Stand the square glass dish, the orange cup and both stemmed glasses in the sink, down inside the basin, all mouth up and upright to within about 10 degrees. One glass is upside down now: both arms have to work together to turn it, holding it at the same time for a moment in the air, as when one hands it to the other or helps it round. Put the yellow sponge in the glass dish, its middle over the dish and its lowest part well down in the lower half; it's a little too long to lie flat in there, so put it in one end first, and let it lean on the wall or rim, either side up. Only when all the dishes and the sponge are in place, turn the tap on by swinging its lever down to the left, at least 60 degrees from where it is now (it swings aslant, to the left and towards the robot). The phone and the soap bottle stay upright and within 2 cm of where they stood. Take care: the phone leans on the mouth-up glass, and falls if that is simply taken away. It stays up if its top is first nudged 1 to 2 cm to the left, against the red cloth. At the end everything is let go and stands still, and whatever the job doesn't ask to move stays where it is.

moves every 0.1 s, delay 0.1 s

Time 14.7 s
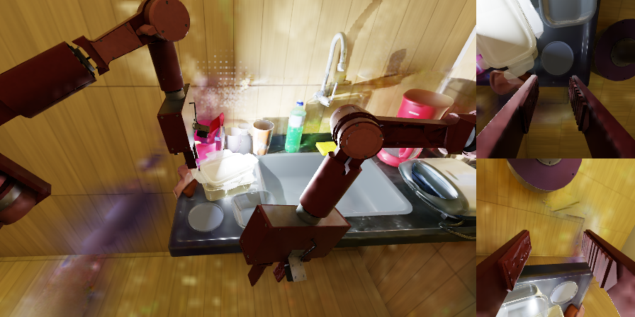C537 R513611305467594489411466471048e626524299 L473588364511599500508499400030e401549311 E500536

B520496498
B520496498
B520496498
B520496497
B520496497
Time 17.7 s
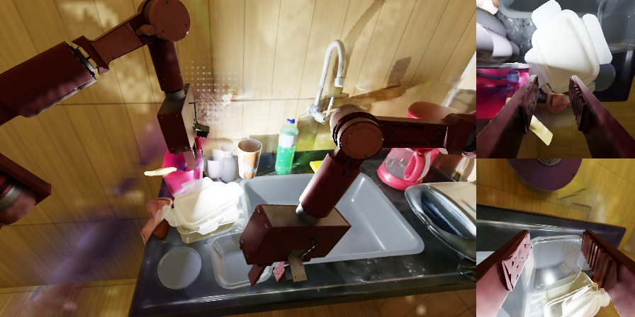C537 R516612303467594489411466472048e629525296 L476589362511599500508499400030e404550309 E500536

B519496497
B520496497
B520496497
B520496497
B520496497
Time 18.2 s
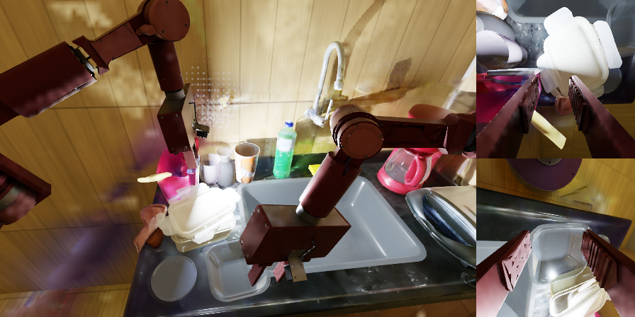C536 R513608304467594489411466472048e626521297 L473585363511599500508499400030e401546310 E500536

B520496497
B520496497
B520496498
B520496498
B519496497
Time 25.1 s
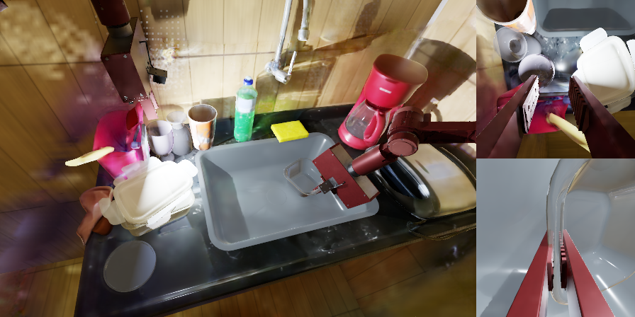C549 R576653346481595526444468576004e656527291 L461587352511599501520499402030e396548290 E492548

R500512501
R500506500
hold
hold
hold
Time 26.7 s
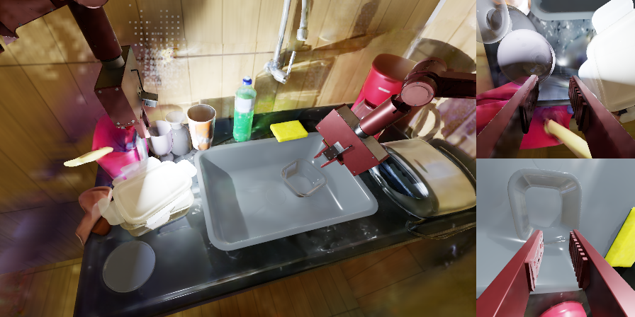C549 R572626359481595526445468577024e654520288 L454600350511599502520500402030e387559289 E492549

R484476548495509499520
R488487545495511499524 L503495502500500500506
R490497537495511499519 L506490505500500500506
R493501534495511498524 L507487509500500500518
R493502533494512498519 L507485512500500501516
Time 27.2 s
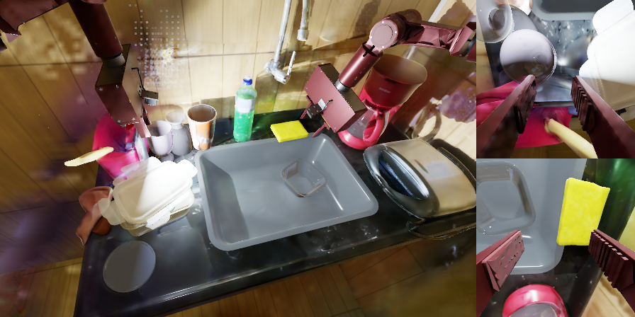C549 R566616382487597521459475588070e636521300 L454599351511599502521499402041e389558289 E492548

R495501526495509499514 L505489511500499501521
R495502518497506499510 L503491511500499501517
R497501509499503500500 L502492511500500502520
R498500502 L502492512500500502516
L502494509500500501513
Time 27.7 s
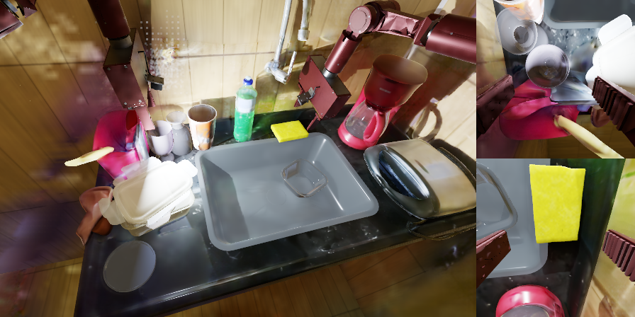C549 R564616392491598517470481593091e623526307 L456594357509600501521499402082e397552291 E492548

L502496506500500500508
L501498503
hold
hold
hold
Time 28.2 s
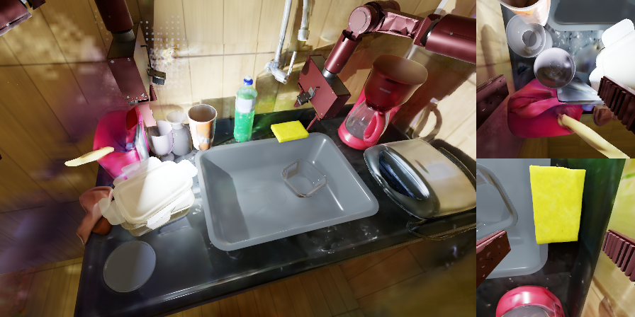C549 R564616392491598517470481593091e623526307 L457593359508600501521499402092e401551291 E492548

L501507500
L502515500
L503525500
L504533500499500501500
L503531500
L502527500
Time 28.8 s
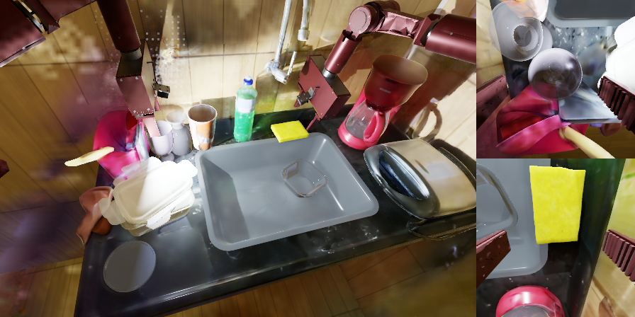C549 R564616392491598517470481593091e623526307 L458602360507600501521499402092e400556291 E492548

L502520500
L501514500
L500507500500500500460
L500502500500500500460
L500500500500500500480
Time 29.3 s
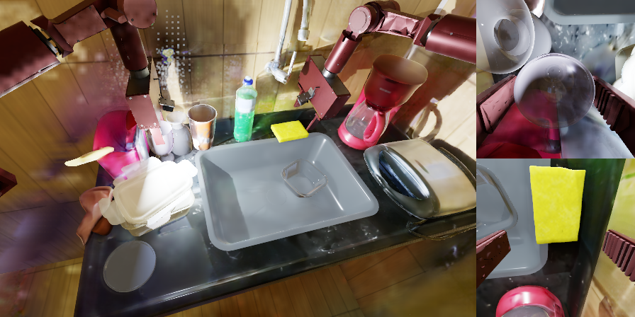C549 R564616392491598517470481593091e623526307 L459610359507600501521499402069e400562291 E492548

L500500500500499500485
L500500500500499500485
L500500500500500500485
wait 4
L500491499
L500483497
L511474494
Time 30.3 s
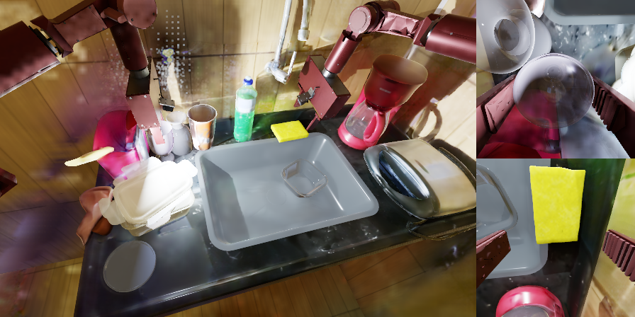C549 R564616392491598517470481593091e623526307 L459610359507600500521499402067e401561291 E492548

L521467491
L536471490
L549475489
L553485482500496500490
L556491476500492500490
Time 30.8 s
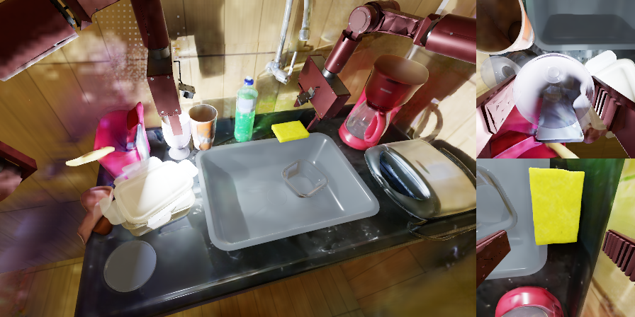C549 R564616392491598517470481593091e623526307 L475596354507600500523499403067e412554292 E492548

L552502468500486500490
L550511460500481500490
L547515459501479500490e513506499
L547520458500479500490e516504498
L538531468500482501490
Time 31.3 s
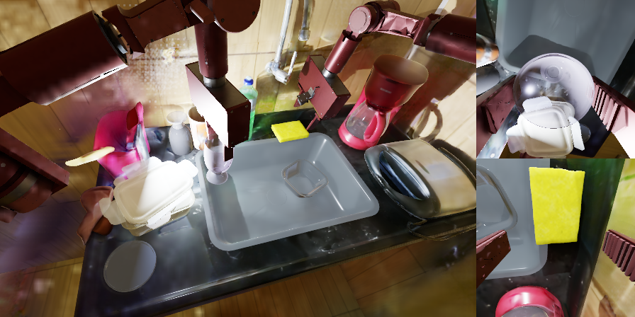C549 R564616392491598517470481593091e623526307 L502599334506600503555499417067e423557292 E492548

L533541475500485500490
L524548485500488500490
L515551494500492500490
L509546498500495500490
L506540498499497500490
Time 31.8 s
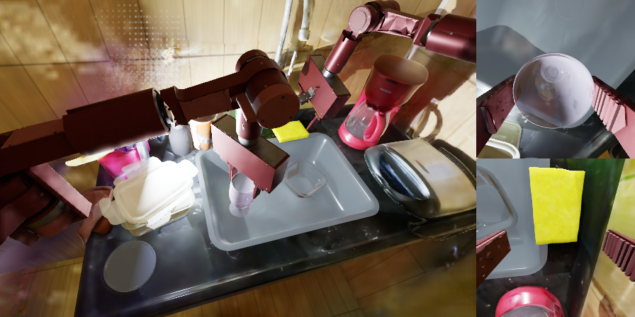C549 R564616392491598517470481593091e623526307 L515622325504600505573500432067e430567291 E492548

L503531499e500508499
L501525500e497503500
L500519500
L500513500
L500506500
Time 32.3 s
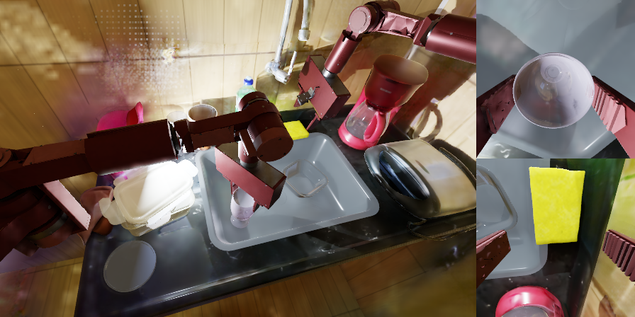C549 R564616392491598517470481593091e623526307 L517636325504600504574499433067e430572290 E492548

hold
hold
hold
R500509501 L500500500501500500520
R498517502 L500500500500500500520
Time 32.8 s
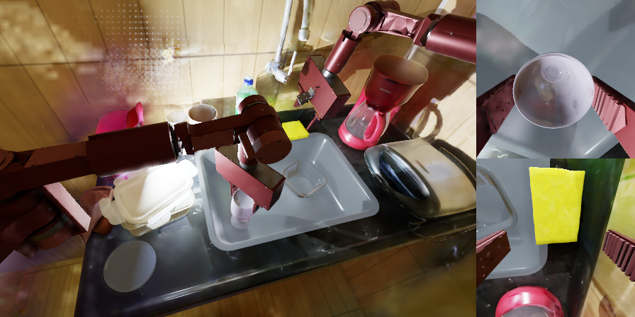C549 R564617392491598517470481593091e622526307 L517637325504600504574499433073e430573290 E492548

R497528502 L499490500500500500508
R497535503500501499500 L499479499
R497535503 L497464501e498474503
R497529504 L495452504e498467503
R499519501499500500489 L486449519
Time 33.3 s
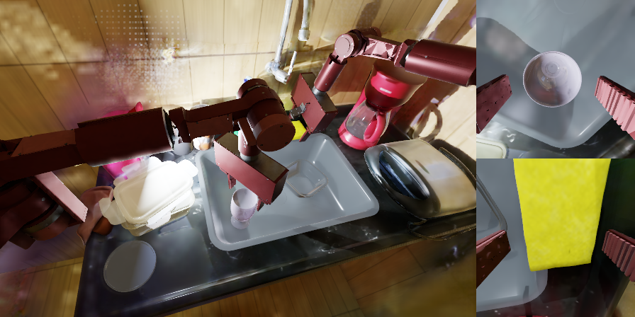C549 R562632394491598517471481594091e620533310 L517627325505600504575499433086e429567291 E492548

R500512497499500500489 L477450533
R500505497500500500488 L473455541
R501501497500500500490 L471457545
R501499498500500500486 L469463547506499498484
R501499500500500500488 L467469550511498496484
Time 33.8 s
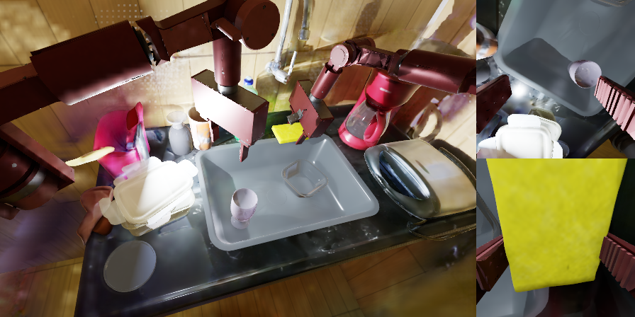C549 R562636394491598516471482594071e620536311 L503603345505600505574500433081e427552291 E492548

R500500500500500500493 L470479544515499495475
R500500500500500500493 L475489535516500495479
R500500500500500500493 L480495526513500495482
L485497519509499496487
L493499510505500498495
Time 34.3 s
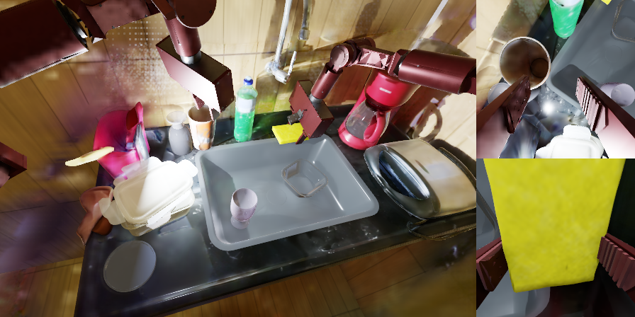C549 R562636393491598516471482594069e620536311 L490593364514594530575510435045e411551292 E492549

hold
hold
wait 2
R501492499
R501484498
R509482480505497495490
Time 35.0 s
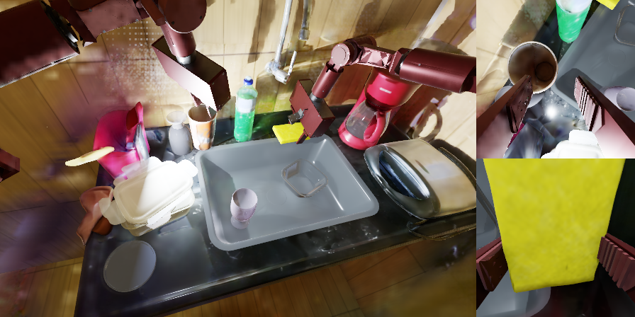C549 R562635393491598516471482594069e621533310 L489593366515593532575511435043e408552292 E492549

R517482463509494490490
R517494454509489483490
R518506453509487477490
R513514458507486475490
R510521461505486473490
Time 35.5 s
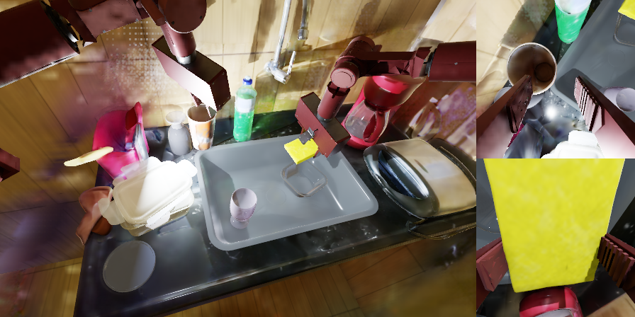C549 R571633372516594530451482585069e622517303 L489593366515593532575511435043e408552292 E492549

R506525475504490480490
R504529487502493489490
R503529494500497495490
R503526499
R502520499
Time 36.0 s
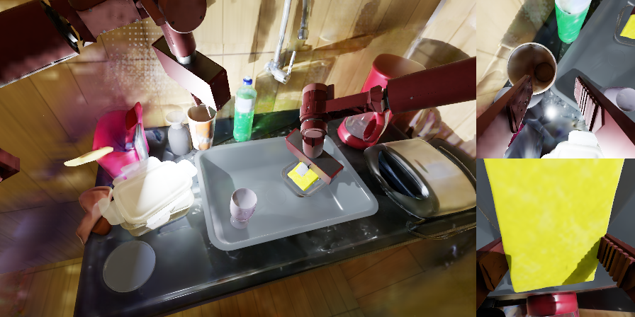C549 R574646362534586537437492577069e607517306 L489593366515593532575511435043e408552292 E492549

R501514500
R500507500
hold
hold
hold
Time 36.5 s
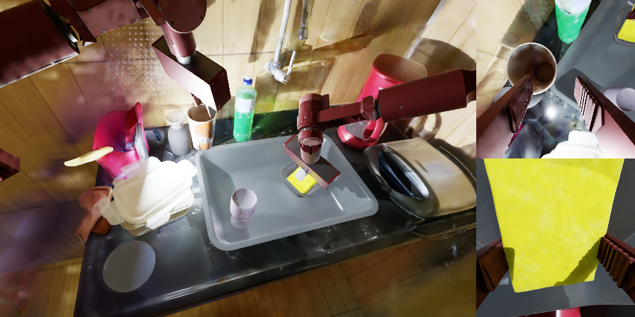C549 R574651362535586537437492577069e606520308 L489593366515593532575511435043e408552292 E492549

R500500500500500500514 L501509502
R500499500500500500511 L503517505
R497492497 L504526508
R494486494 L505534510499500501500
R491474490500504504500 L505532509
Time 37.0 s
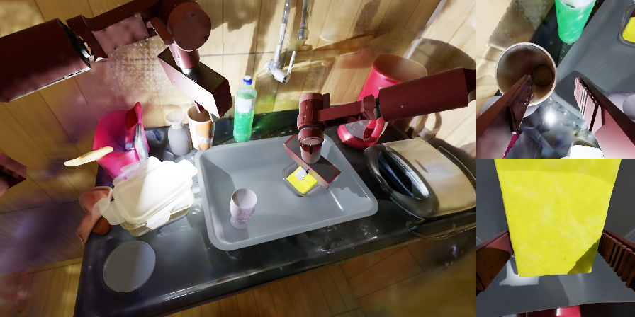C549 R574649362535586537437492577080e607519307 L491601368515593532576510436043e409556292 E492549

R489464485499508508500 L505527508
R492466485498514513500 L504520507
R496470487497520518500 L503516505
R499474489496521520500 L501508502500500500460
R498476490496521520500 L500502500500500500460
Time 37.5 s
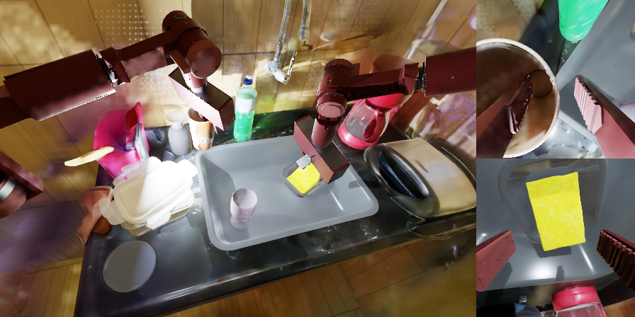C549 R570634354522594526460484590080e619511300 L493613372514594532576510436031e413561292 E492549

R499477490497521520500 L500500500500500500481
R499477491497521520500 L500500500500500500495
R499476491496521520500 L500500500500500500495
R500477491496521520500 L501500500500500500495
R499476490497521520500
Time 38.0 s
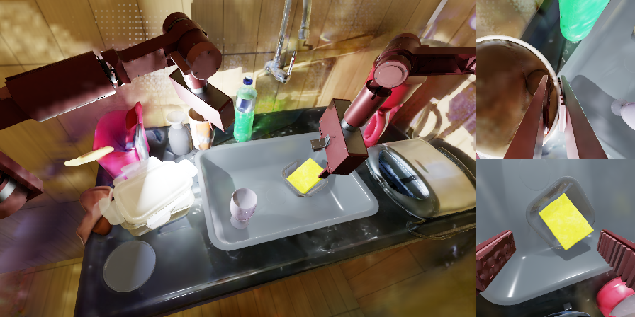C549 R569622349494598516506484599080e642510291 L493613372514594532576511436007e413561292 E492549

R500476490497521520500
R500481493497517516500
R501486496498512511500
R500493498499505505500
R500498500 Le498495500
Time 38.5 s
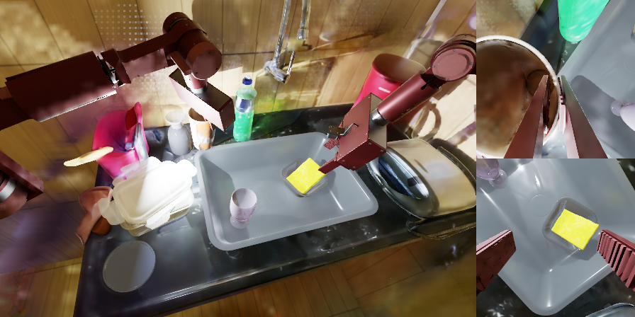C549 R568613345472595517539495592080e658513280 L493613372514594532576511435007e413561292 E492549

Le498495500
hold
hold
hold
L500491500
L501482499
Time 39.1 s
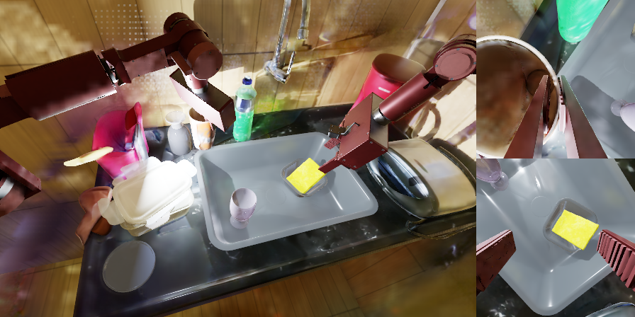C549 R568612345472594517539495592080e659513279 L493613372514594532575510435007e413560292 E492549

L513477489
L524476479
L536485466500499500495
L541496458500497500495
L540513457500494500495
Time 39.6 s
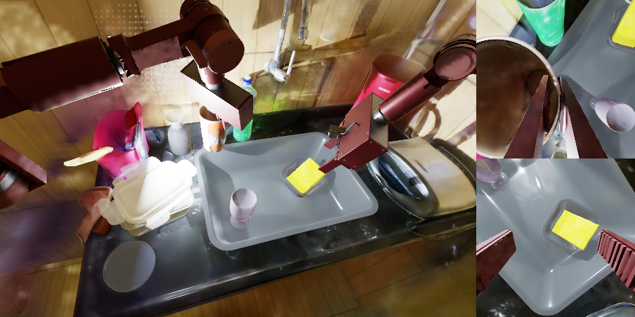C549 R568612345472594517539495592080e659513279 L505605361514594531577509437007e418556292 E492549

L534528461500491500495
L524541478501494501495
L517553492
L511551497500499500495
L507543498
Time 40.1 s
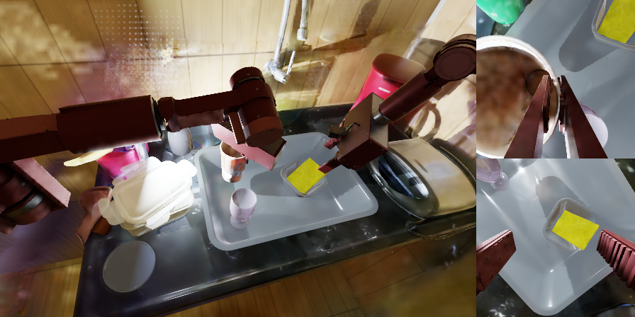C549 R568612345472594517539495592080e659513279 L518623348510594534583511446007e426563291 E492549

L504535499
L501528499
L500520499
L500515499
L500508500
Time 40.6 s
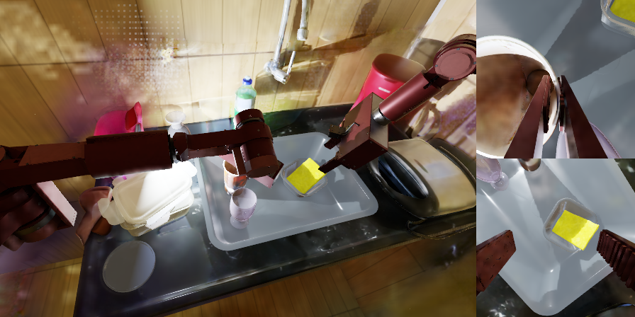C549 R568612345472594517539495592080e659513279 L520638347510594534583511446007e427571290 E492549

hold
hold
hold
L499500500500499500517
L499500500500499500517
L500500500500500500506
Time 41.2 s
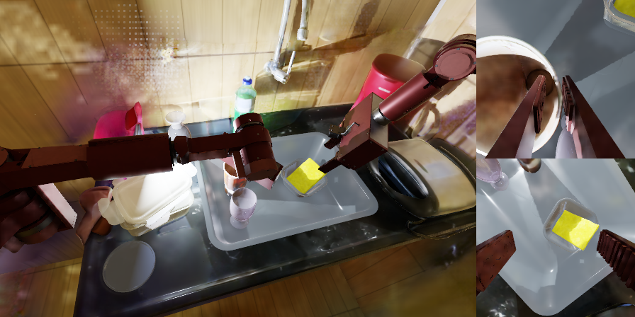C549 R568612345472594517539495592080e659513279 L520639347510594534584510447019e427572290 E492549

hold
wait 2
L499491496
L498482493
L496469491
L494458488
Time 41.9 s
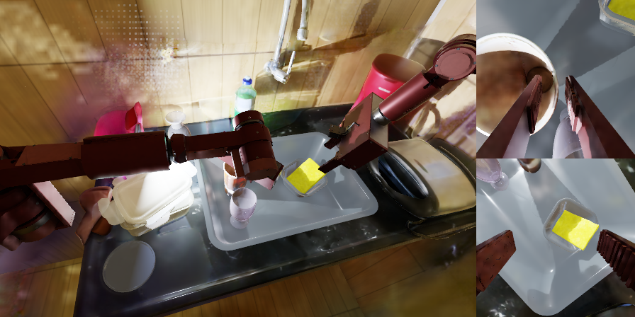C549 R568612345472594517539495592080e659513279 L519635345510594533584510446023e425570291 E492549

L483453495
L473449503
L465449510
L463451513
L459453516500495500505
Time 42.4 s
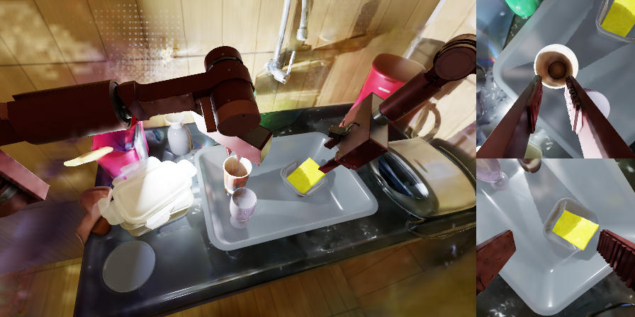C549 R568612345472594517539495592080e659513279 L507610345510594533584510447023e416559292 E492549

L458454517501491499505
L463468516502482498516
L466480517502472497515e494495499
L473490515502471497519e502501500
L478497512502471497515
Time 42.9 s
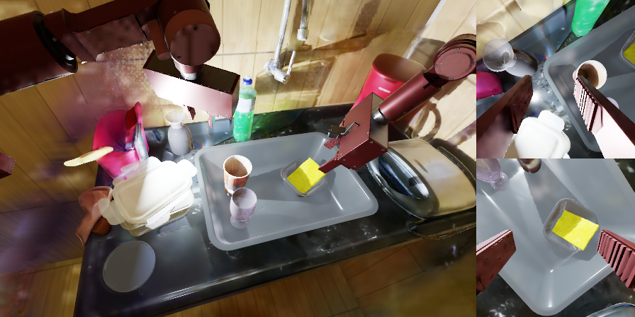C549 R568612345472594517539495592080e659513279 L487592354502593538597508477048e407550292 E492549

L481500511502471497518
L483502510502472497514
L482502510502471498518
L482502511502471498515
L487502508501478498512
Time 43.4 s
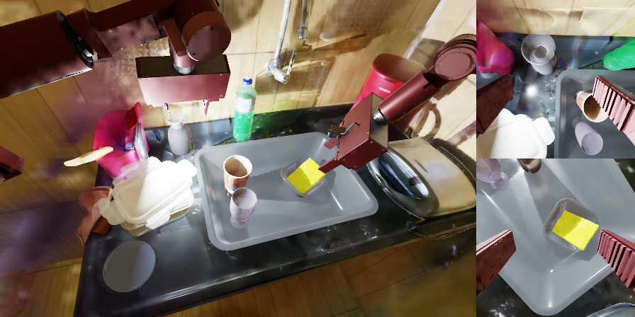C549 R568612345472594517539495592080e659513279 L477593360486592536595502533083e411550292 E492549

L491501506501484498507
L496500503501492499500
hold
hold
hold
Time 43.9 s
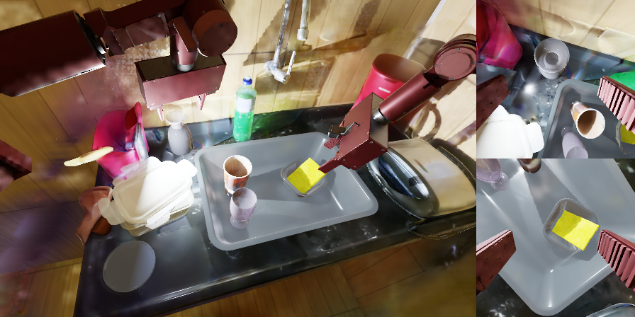C549 R568612345472594517539495592080e659513279 L474594362481592534586499551092e414551292 E492549

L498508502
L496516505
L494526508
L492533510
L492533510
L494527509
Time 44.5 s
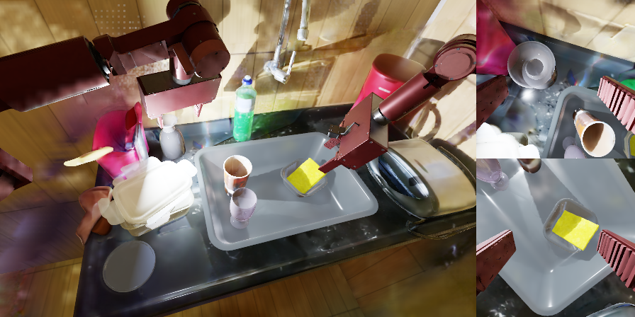C549 R568612345472594517539495592080e659513279 L471604366480591535586500551092e412555292 E492549

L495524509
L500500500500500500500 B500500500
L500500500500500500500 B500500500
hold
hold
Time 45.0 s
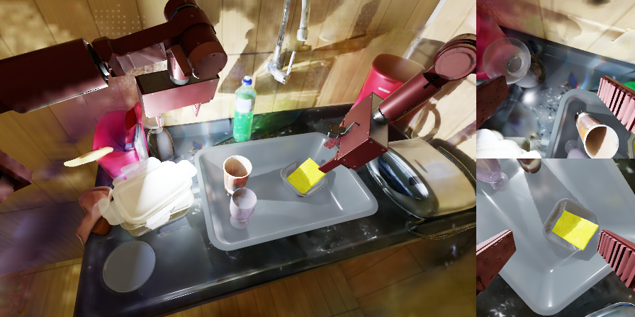C549 R568612345471594517539495592080e659513279 L469603367479591536587501550092e412556292 E492549

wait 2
L497500499500494500500
L494500498500488500500
L491499497500481500500
L488498497500476500500
L488498497500474500495
